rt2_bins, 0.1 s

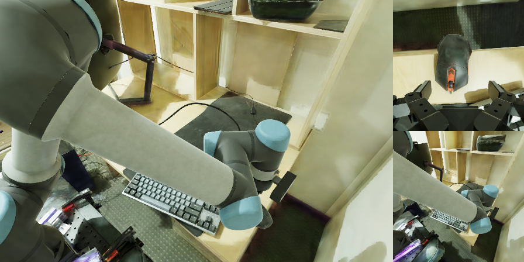R 489 -401 76, 1 0 -100, -99 11 -1, 85. Camera 106 -467 668, 61 45 -65, 60 -80 0

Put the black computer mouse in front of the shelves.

0 128 129 129 129 128 128 0
